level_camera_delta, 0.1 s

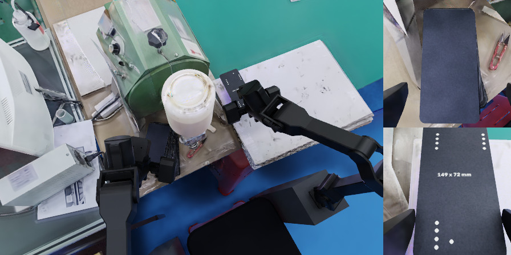R 173 844 368, -23 76 61, 92 -3 38, 68. L -123 762 156, 15 84 52, 98 -6 -19, 80. Camera 955, 0 95 30, 100 0 0

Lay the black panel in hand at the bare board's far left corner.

R503519499500500500494 L497522505500500500499
